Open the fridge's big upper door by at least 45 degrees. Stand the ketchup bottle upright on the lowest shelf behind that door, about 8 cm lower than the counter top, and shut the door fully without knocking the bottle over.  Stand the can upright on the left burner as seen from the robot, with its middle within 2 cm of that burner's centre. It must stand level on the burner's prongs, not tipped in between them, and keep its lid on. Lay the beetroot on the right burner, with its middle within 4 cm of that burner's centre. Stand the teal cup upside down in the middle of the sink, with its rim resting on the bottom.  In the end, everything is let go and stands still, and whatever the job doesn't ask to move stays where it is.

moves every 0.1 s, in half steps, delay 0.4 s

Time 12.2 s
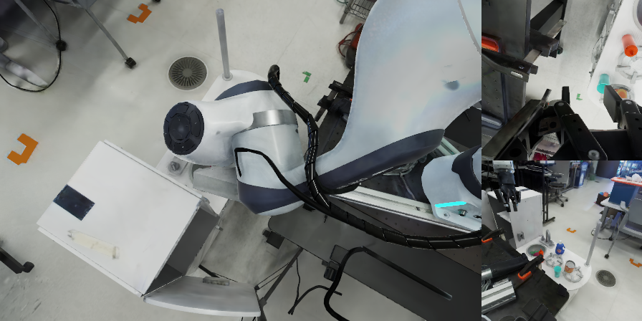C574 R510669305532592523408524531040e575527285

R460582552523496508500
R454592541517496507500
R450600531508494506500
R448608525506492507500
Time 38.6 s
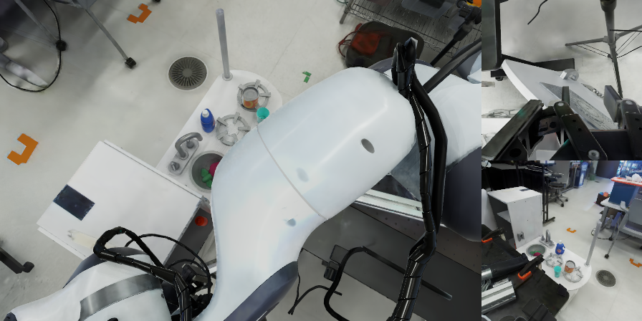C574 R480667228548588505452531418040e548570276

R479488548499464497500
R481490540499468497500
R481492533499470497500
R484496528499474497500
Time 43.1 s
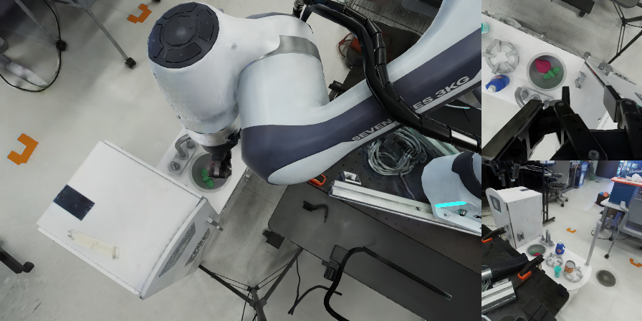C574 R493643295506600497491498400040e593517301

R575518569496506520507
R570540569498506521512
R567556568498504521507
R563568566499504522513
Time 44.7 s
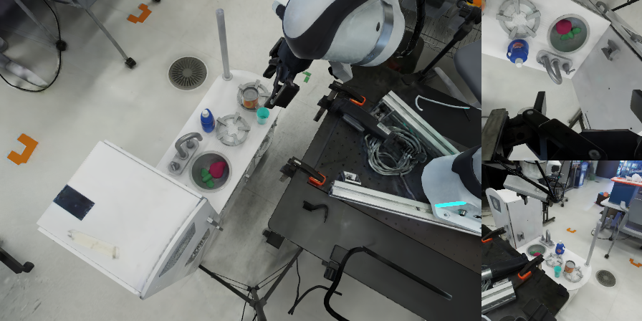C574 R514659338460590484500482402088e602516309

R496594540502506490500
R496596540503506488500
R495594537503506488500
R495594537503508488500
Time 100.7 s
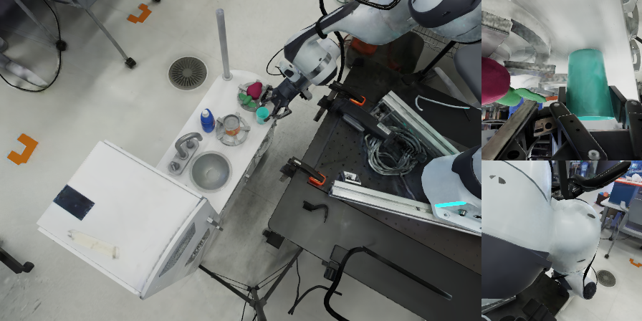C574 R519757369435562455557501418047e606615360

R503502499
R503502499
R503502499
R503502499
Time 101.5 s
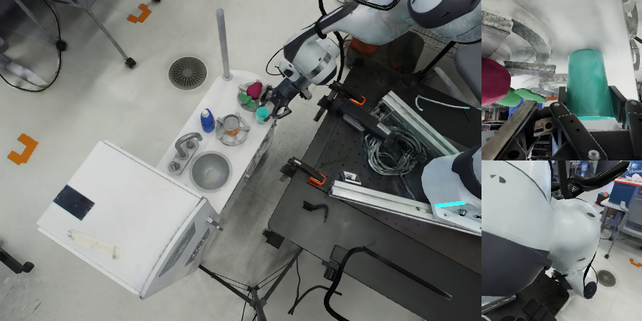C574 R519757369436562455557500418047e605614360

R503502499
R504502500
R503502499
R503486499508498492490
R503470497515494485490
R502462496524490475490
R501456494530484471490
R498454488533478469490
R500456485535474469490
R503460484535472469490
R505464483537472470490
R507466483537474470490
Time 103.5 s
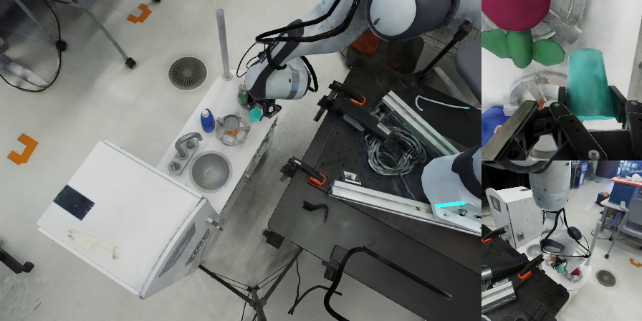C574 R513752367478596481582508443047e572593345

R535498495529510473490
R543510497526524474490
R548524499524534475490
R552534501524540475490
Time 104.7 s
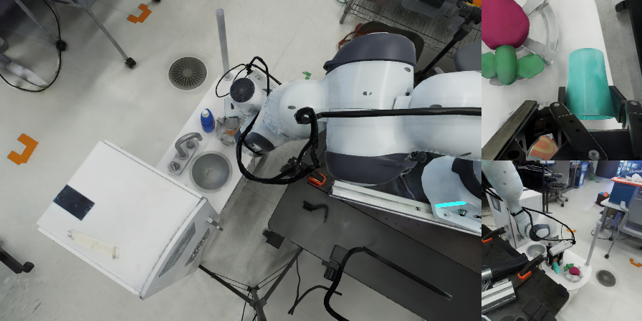C574 R517753365521595522573500432047e547600296

R526532505503506493490
R527534503501506492490e507526518
R527532503501506494490e508522521
R527532503501506494490
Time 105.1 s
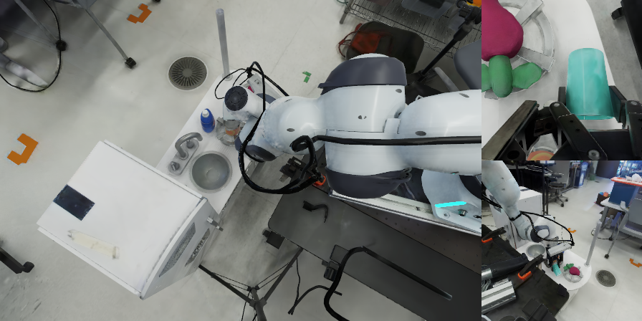C574 R518756366526593526569501428047e547606293

R527530503498506495490
R526526505497506497490
R526522505496506498490
R526520505496506498490
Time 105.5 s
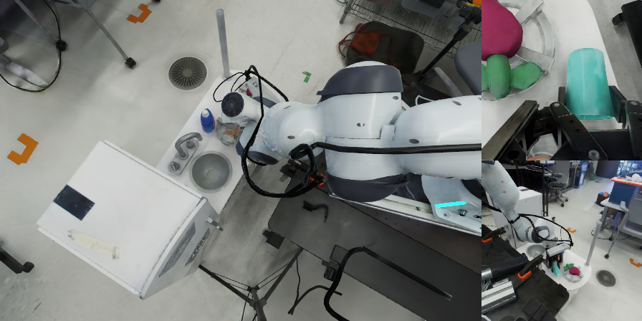C574 R518758366528591529569502428047e548609292

R526518505496506498490
R526516505496506498490e502502525
R524514504496506498490e502500525
R516512498496504500490
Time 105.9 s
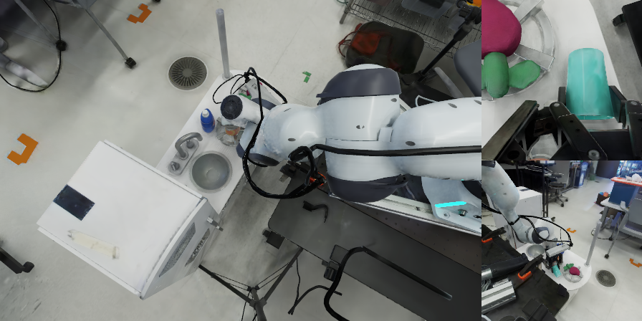C574 R518760366529591530569502428047e548611292

R505508493496504500490
R497504492
R496502489
R498502490
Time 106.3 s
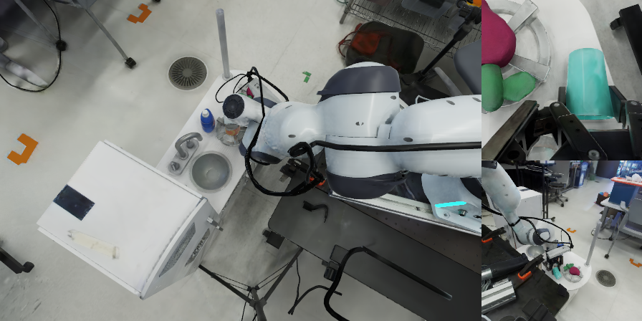C574 R521761368531591529568501427047e549611294

R498502490
R499500493
hold
hold
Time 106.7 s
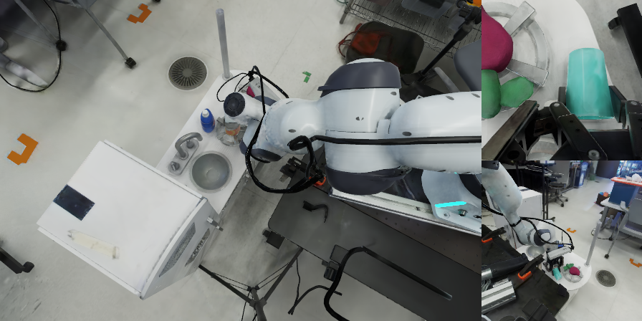C574 R522762368531591528567500426047e549612295

hold
R502496501
R502496501
hold
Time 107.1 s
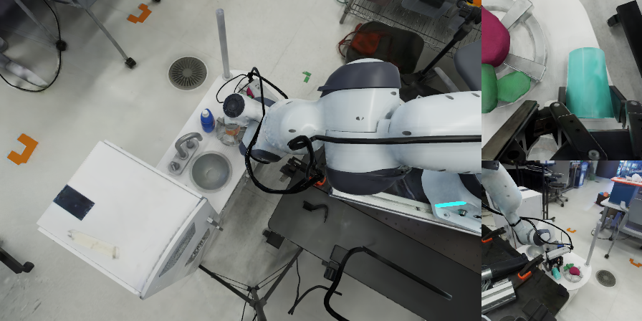C574 R521762367531591527567500426047e549612295

R502496501
R502496501
R502496501
R502496501
R502496501
R504498502
R504498502500500500514
R504498502500500500513
R504498502500500500513
R502498501500498500507
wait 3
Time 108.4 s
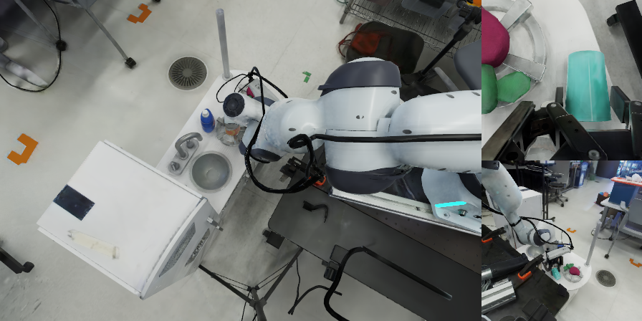C574 R521762367531591527567500425056e549611296

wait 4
R502498501487498510500
R504494502473496517500
R508490506462498523500
R509482510456500527500
R506476511452500530500
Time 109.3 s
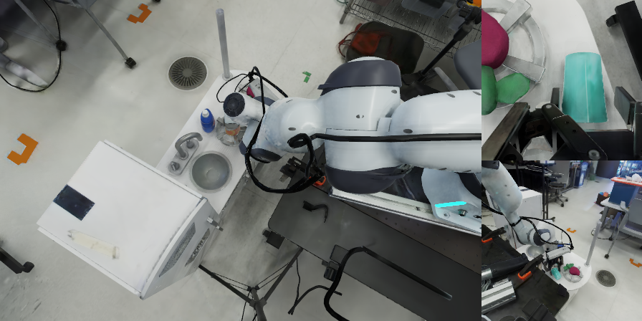C574 R521762367531591527567499426060e549610297

R506476507452500531500e558436658
R506478502454500530500
R508482501454500530500
R511486500457498529500
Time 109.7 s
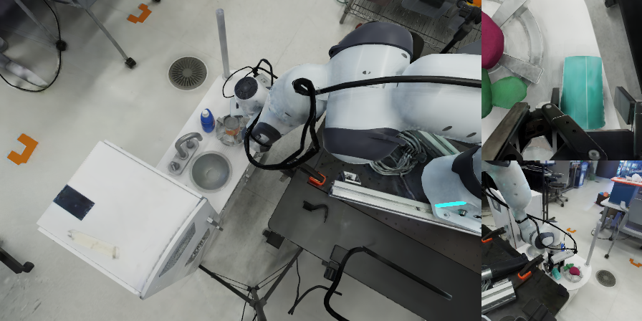C574 R523762367521597512570494429060e551604310

R515492496458498528500
R517500496459500530500
R517506496462502532500
R515516500465508535492
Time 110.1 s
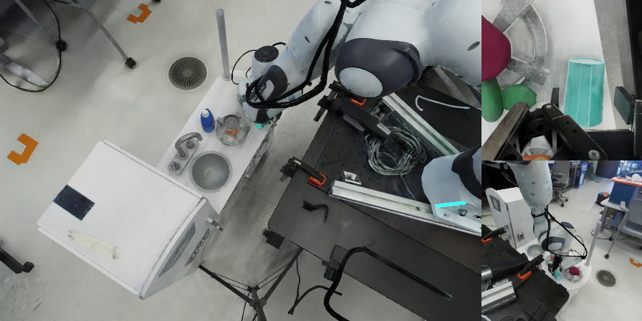C574 R522758369504599488572489431060e560597332

R512526503468512539492
R512538503471516542495
R510546502472518545500
R507550503473518543500
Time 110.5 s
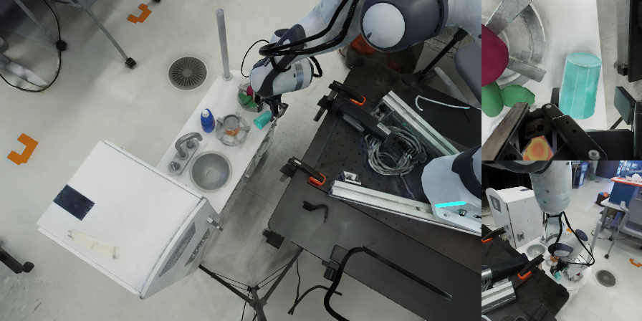C574 R524756369489595470574488434059e574596347

R505550504474518539500
R500548504480516531500
R497546503483516525500
R494546499483514523500
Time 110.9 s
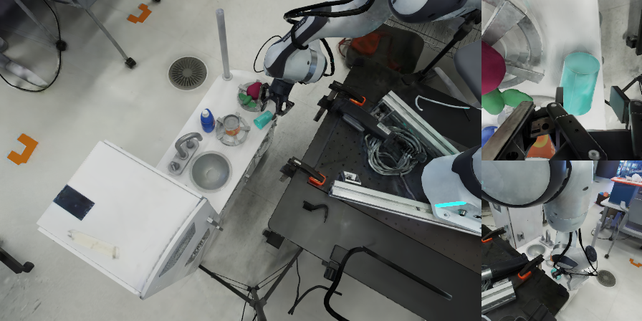C574 R526756370469586459573494432052e590600357

R494544498488512519500
R497542497490510513500
R502538496492508508500
R502532494493506506500
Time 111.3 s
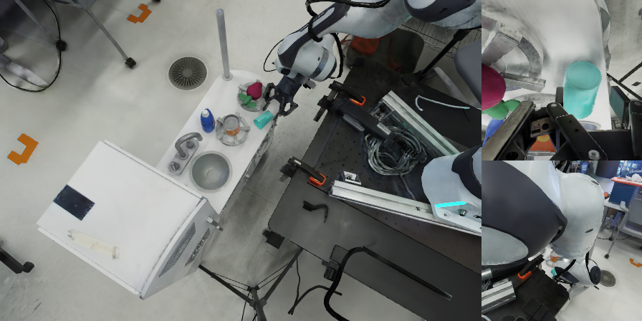C574 R526758371454576454570499428052e601609360

R503530493494506504500
R503528493492506503500
R506528492492506503500
R507526494495504502500
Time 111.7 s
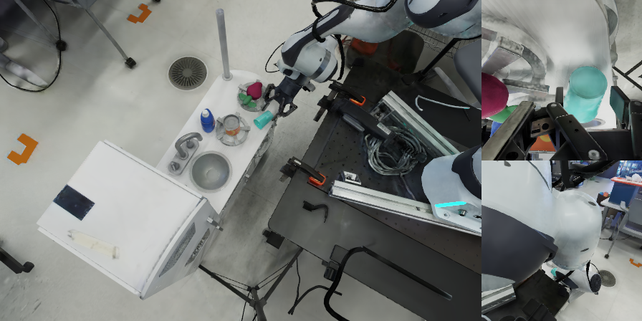C574 R526760371449572453568501427052e604613360

R509522499
R507512503
R504504506
R502496505
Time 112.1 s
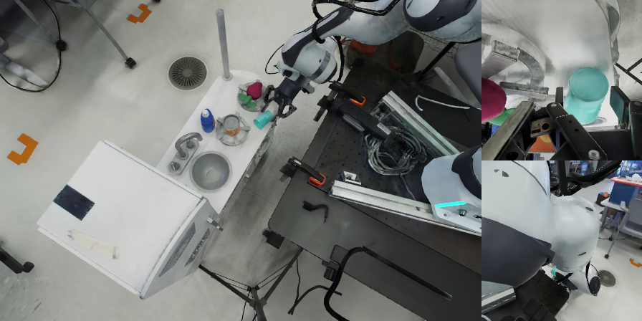C574 R525762370447570452567500426052e604615359

R501494503
R501496498
R502496496
R502496496
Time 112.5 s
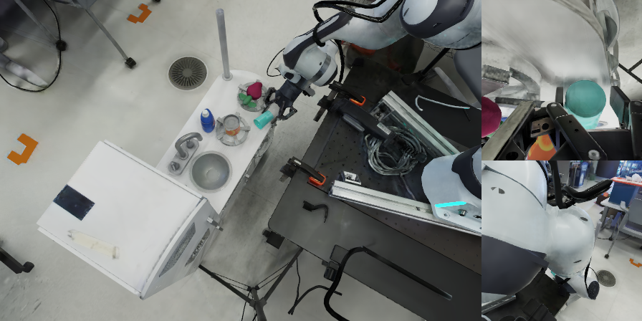C574 R526765371446569452566500425052e604619358

R502496496
R503496497
R503496497
R503496497
R503496497
R502496496
R502498496
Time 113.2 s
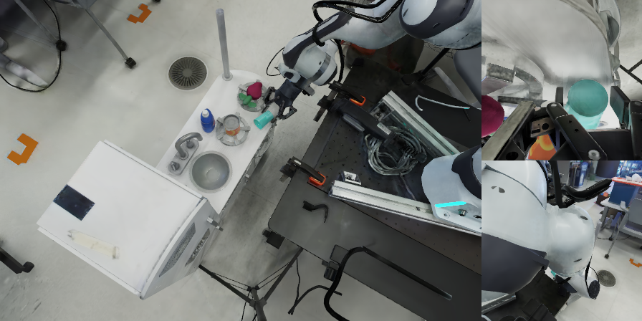C574 R525764371446570452566500425052e604618358

hold
hold
hold
hold
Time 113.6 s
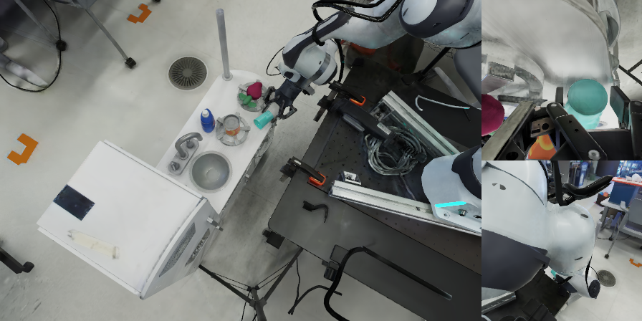C574 R526764371447570452567500425052e604618358

hold
R499500502500502500460
R499500502500502500460
R499500502500502500460
R502500501500500500460
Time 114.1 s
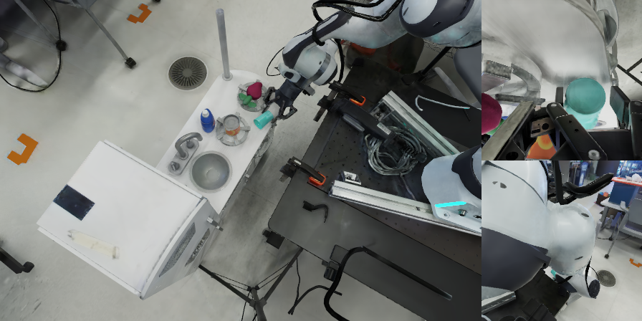C574 R526764370447570452567500426052e604618358

R502500501500500500460
R500500500500500500460
hold
hold
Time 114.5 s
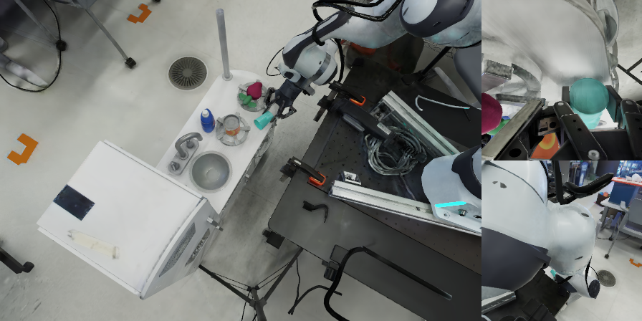C574 R526764370447570452567500425040e604618359

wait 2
R500478500494510493490
R500458500488520486490
R496444498485528478490
R493436497483530473490
R492442492484530467490
R490450487484530461490
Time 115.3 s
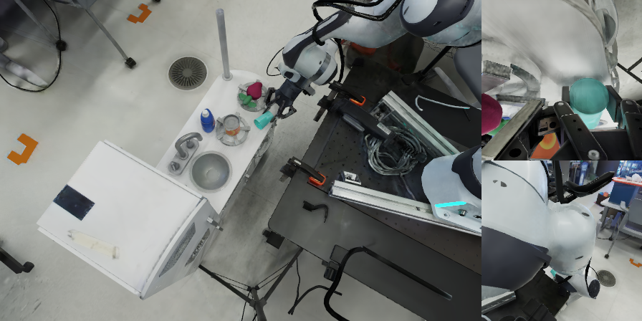C574 R526763370447570452565498424040e604616359

R489458484486530457490
R486464483487528455490
R485464485487528455490
R485466489487530455490
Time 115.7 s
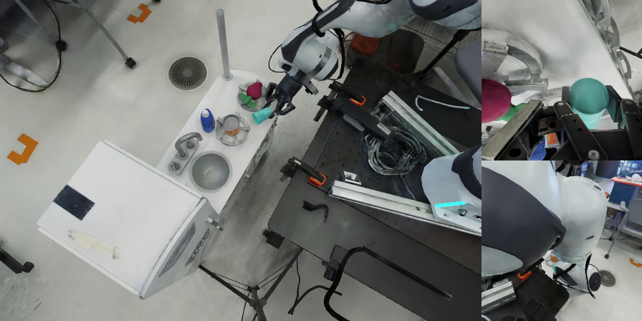C574 R524755371448572455550483415040e602607361

R486466492487530455490
R486464492486532457490
R485464489486530457490
R482462486483530458490
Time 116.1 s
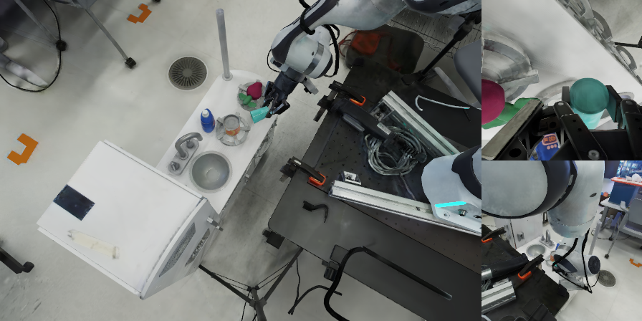C574 R522750369457578456531467411040e593598359

R481462483483530458490
R479464482484532461490
R475468476483534462490
R473472471485536465490
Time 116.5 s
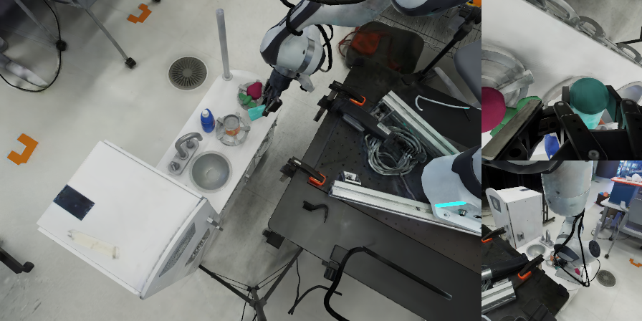C574 R520746368468584456508456410040e583590354

R472478464485540470490
R469482456486542472490
R469484450485544474490
R471484446484544476490
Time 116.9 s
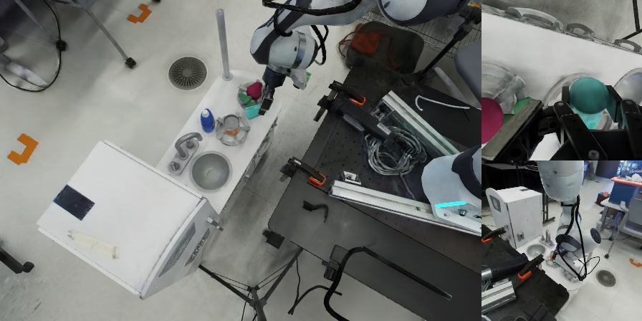C574 R518740366477586455482450415040e575585348

R470482444486544477490
R469480445486546477490
R469480445489546476490
R468482447489546476490
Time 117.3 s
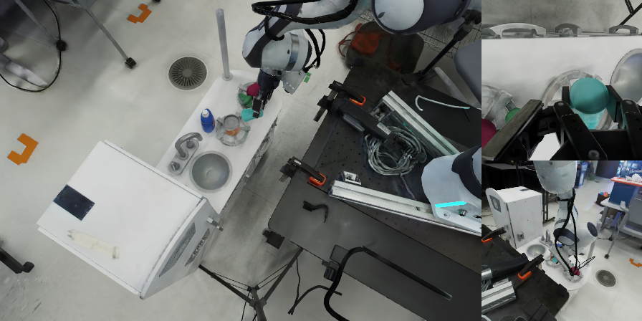C574 R514738361479586454457449426040e571583344

R468484447491546476490
R470484448491546476490
R470486448491546476490
R470484448489546476490
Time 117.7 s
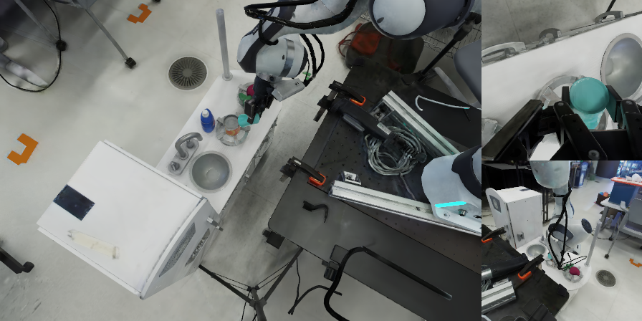C574 R510735354477585452435450443040e568580341

R468484447489546476490
R467484449491546476490
R467486449491546476490
R468486447491546476490
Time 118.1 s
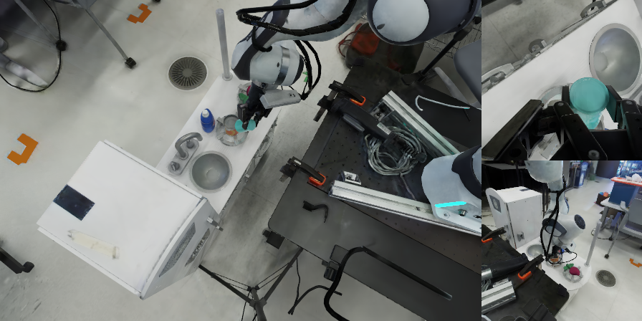C574 R506733347475585453417456464040e565577336

R464494447492546479490
R461502448491548481490
R456518451493550486490
R450530450492552488490
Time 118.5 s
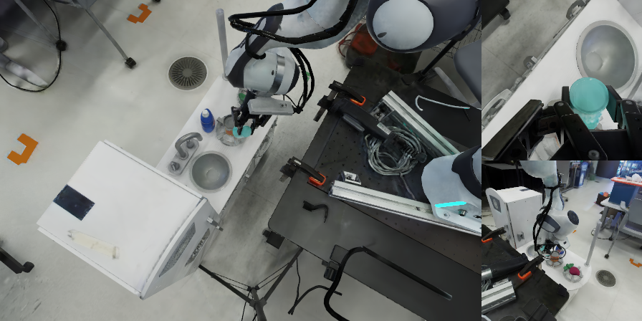C574 R502731340474585454407465489040e562575332

R445542450493552491490
R443554451494552493490
R435562453494552493490
R430568455495554496490
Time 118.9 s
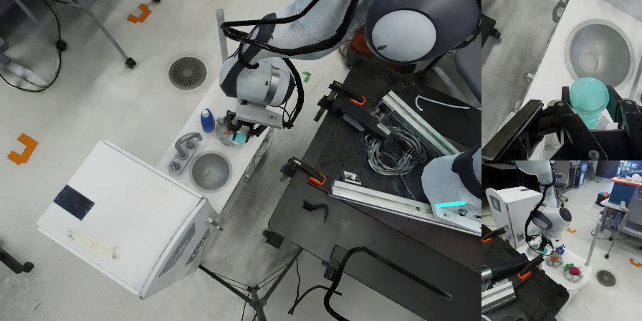C574 R498731334471586458404474514040e559574328

R427570458495554496490
R424572459495556496490
R423572461495556496490
R423572461495556496490
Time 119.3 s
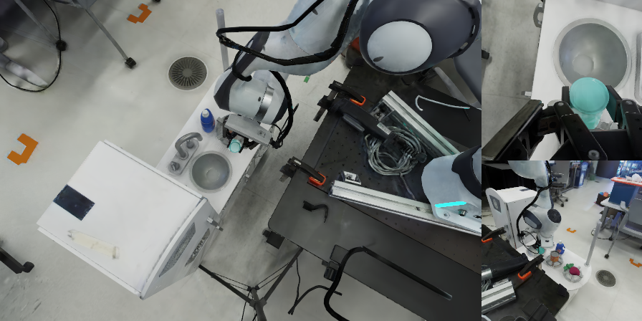C574 R493735328465586464410480540040e557578326

R423572461495556496490
R424572463495558496490
R427574467494556499490
R429574472492554503490
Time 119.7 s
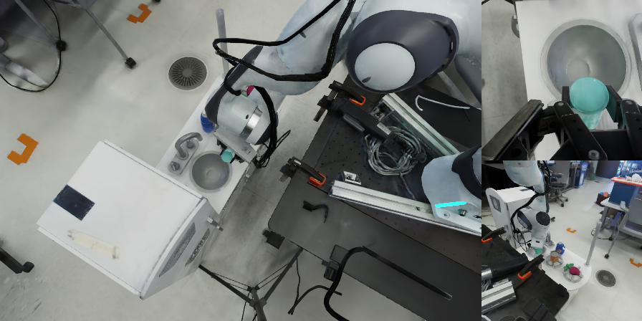C574 R486742321460587473424485563040e555587323

R439578485488548512490
R447580497486540518490e509608463
R457578510482530527490e516598483
R462572518482522531490
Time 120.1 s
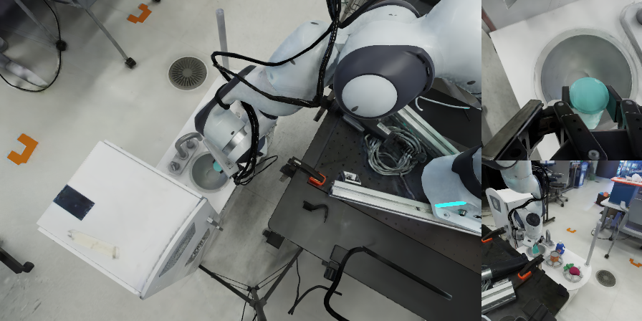C574 R478749315456588481443489581040e552597318

R468560519485516530490
R473544512491510522490
R474534510493508521490
R473528508493508521490
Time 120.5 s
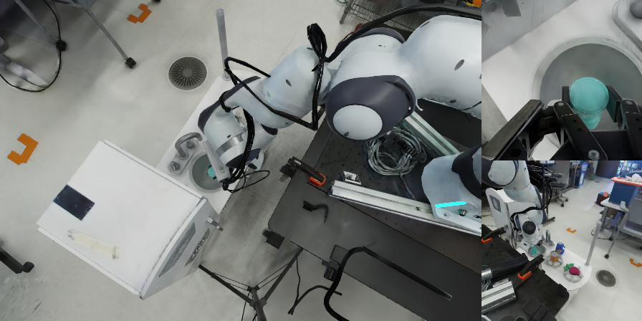C574 R474758313447583482461495592040e553608314

R473528506493508521490e512546488
R477530508491508520490e513548486
R482528505495504517490
R482528501494504515490
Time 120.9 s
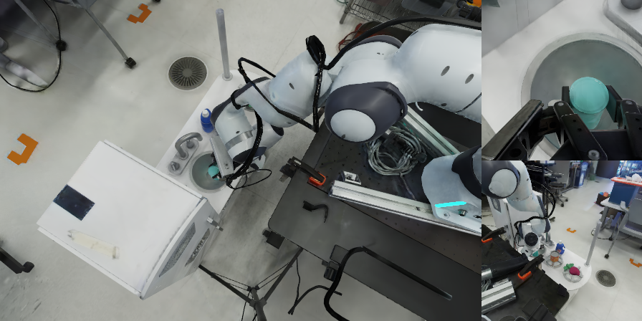C574 R472763315439577480467498594040e555614316

R479526498494506515490
R480522496495506511490
R482520497496504509490e507534479
R485516500497504507490
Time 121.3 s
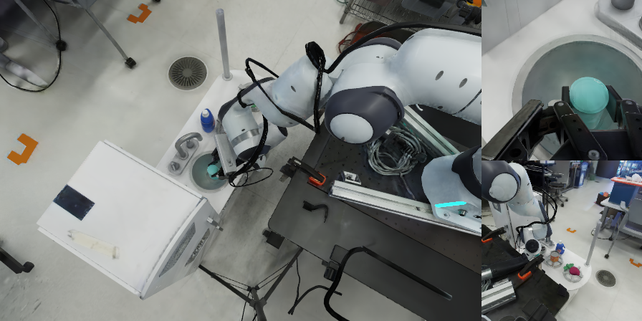C574 R471765317433571479470499595040e557617316

R486514498498502506490
R485512496
R484512491
R486512492
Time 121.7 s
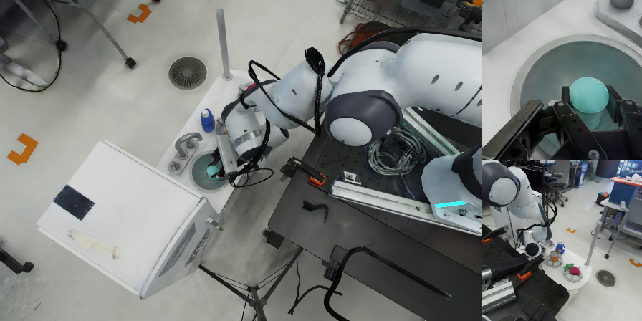C574 R471767317430569479471500596040e557619316

R488510497
R493506501
R495502507
R498498506
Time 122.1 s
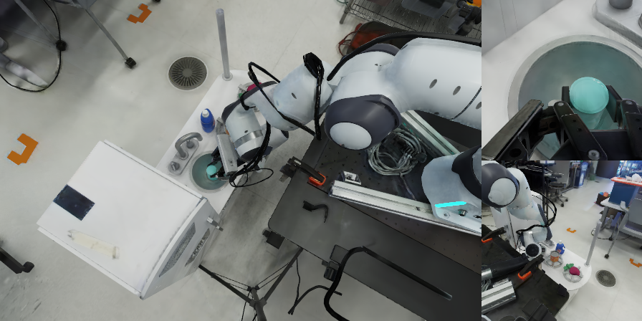C574 R470767316429568479472501596040e557621315

R500498504
hold
hold
hold
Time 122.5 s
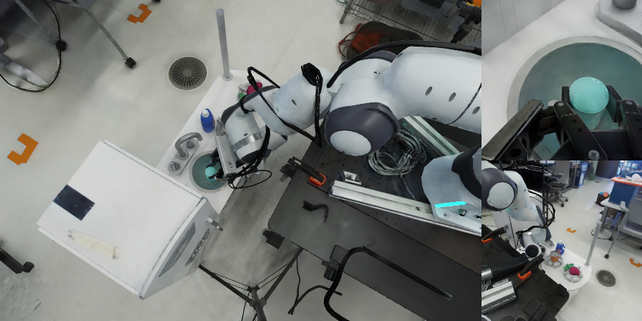C574 R469769316429567479472501596040e558623313

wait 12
R501496498500500500520
R499496497500500500520
R498496499500500500520
R498496499500500500514
R498496499
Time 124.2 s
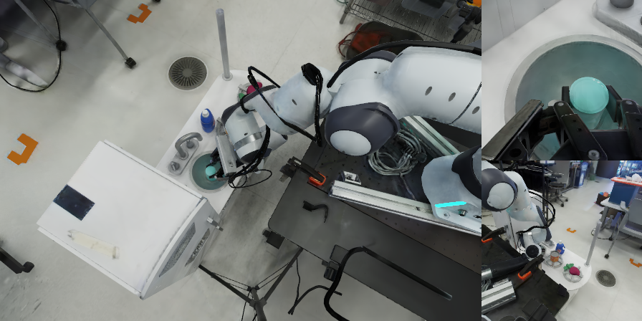C574 R469769316429567479472501596040e558623313

hold
hold
hold
hold
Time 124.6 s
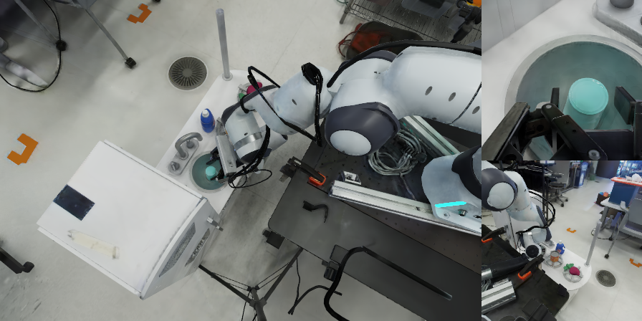C574 R469769316429567479472501596060e558623314

hold
hold
hold
R509474504
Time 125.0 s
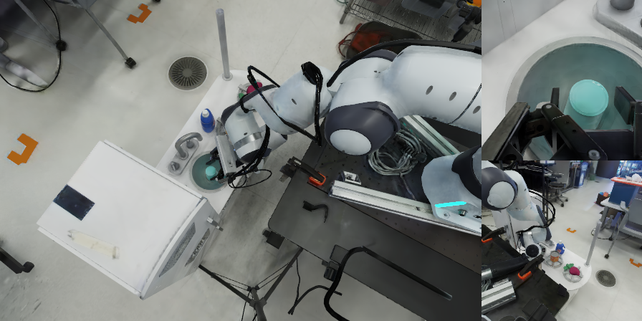C574 R469768316429567479472501596060e558622314

R519446506
R527414509502500501507
R535390511502498501507
R542370509501496503513
R549358508501496503508
R550364504502496501506e501338538
R549372502e507350525
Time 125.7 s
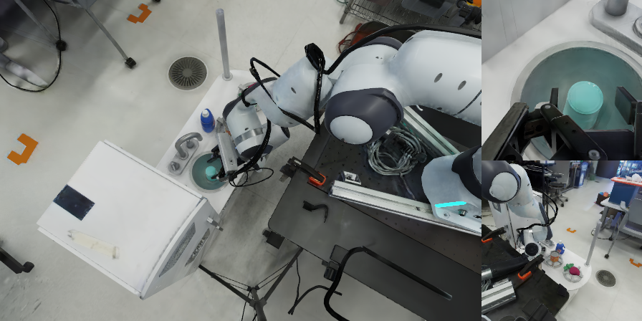C574 R470763317429567480474501596064e557615318

R541398496
R532422496
R521454496
R512476498
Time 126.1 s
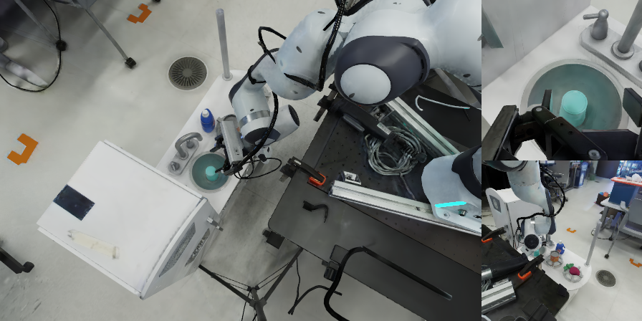C574 R475745320428567480474501597075e556595325

R504492502
R498498504
R495500507
R494500508
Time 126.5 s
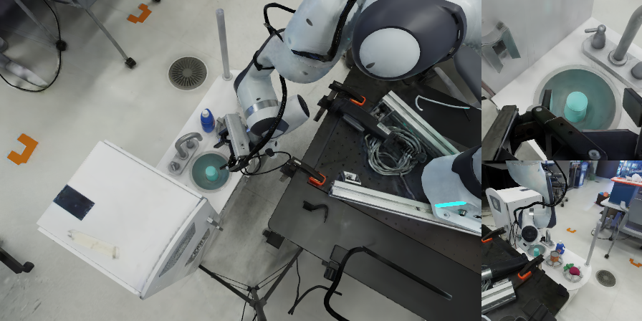C574 R479734319430568479473502596075e557582327

R495502507
R496502505
hold
hold
